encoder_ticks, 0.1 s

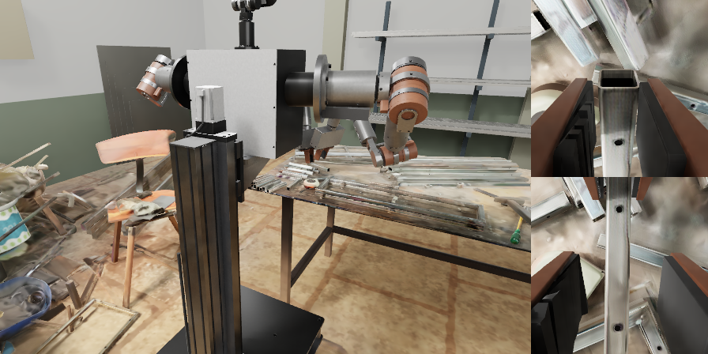R joints -50 90 69 -89 28 106 -23, 469 -53 132, 14 32 -94, 91 -41 0, 31. L joints -138 -109 129 -58 -30 97 -125, 494 7 97, -8 -19 -98, 91 -41 0, 16. Camera -874 -528 557, 81 46 -35, 49 -87 0
1478,3068,2829,1039,2362,3249,1792,31,472,811,3520,1393,1707,3155,624,16

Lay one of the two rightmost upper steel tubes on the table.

1456,3070,2818,1061,2348,3204,1785,31,472,811,3520,1393,1707,3155,624,0
